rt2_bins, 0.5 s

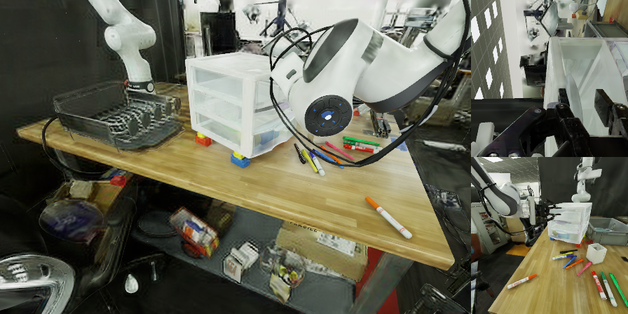R 691 70 285, 83 -55 -9, -8 4 -100, 29. Camera 180 530 445, 74 -39 -54, -46 -89 1

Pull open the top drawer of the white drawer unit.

0 131 128 128 129 128 128 165
